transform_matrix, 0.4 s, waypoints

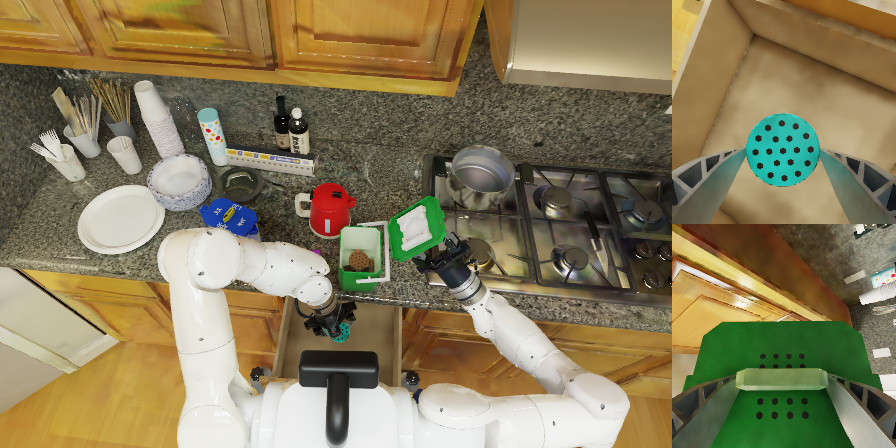R 445 -196 262, 52 67 52, -3 63 -78, 64. L 292 -4 -34, -10 -27 -96, -36 91 -22, 59. Camera -104 6 1113, 55 1 -83, 3 -100 1
right matrix: 0.852 -0.032 0.522 0.445 -0.389 0.627 0.674 -0.196 -0.349 -0.778 0.522 0.262; gripper: 0.064
left matrix: -0.927 -0.360 -0.103 0.292 -0.321 0.906 -0.274 -0.004 0.192 -0.221 -0.956 -0.034; gripper: 0.059

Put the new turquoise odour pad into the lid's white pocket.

right matrix: 0.881 0.003 0.473 0.471 -0.350 0.676 0.649 -0.158 -0.318 -0.737 0.596 0.264; gripper: 0.023
left matrix: -0.961 -0.275 -0.028 0.333 -0.234 0.861 -0.451 -0.011 0.149 -0.427 -0.892 0.119; gripper: 0.018
